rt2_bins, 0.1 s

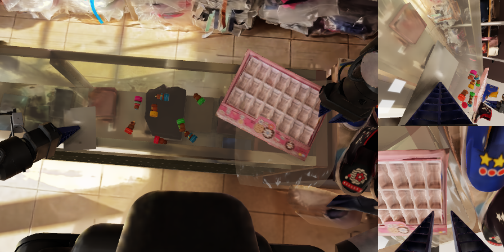R 352 -385 68, -7 5 -100, -48 -88 -1, 30. L 314 306 13, 56 -53 -64, 46 -44 77, 0. Camera 155 -24 875, 20 1 -98, 3 -100 0

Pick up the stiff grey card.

0 128 128 128 128 128 128 183 126 128 128 128 128 128 255
